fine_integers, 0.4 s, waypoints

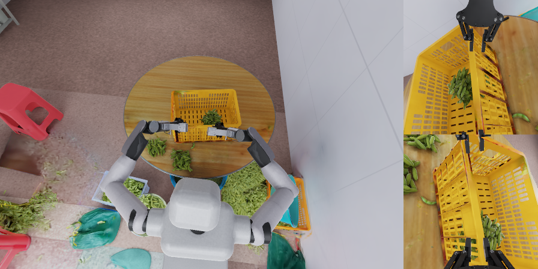R 567 -42 244, 51 57 -64, 81 -6 59, 18. L 571 136 250, 52 -57 -63, -80 -6 -60, 18. Camera -107 -1 1309, 51 2 -86, 9 -100 2
56673,-4189,24428,18550,21432,13220,1785,57063,13623,24995,-18393,21347,-13334,1833

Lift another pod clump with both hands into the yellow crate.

46449,1914,17086,21477,22516,11316,1762,46543,21989,17333,-21431,22472,-11407,1759
